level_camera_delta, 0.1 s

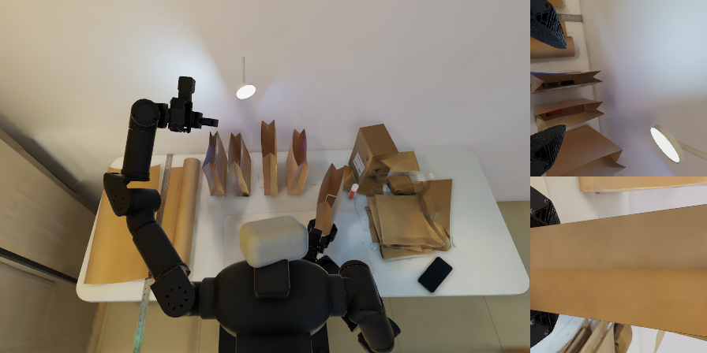R 239 1334 547, 42 36 84, 91 -11 -41, 69. L -263 911 784, 10 80 60, 99 0 -16, 92. Camera 1434, -2 86 51, 100 3 0

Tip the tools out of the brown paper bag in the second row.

R502515541501493499459 L500500500
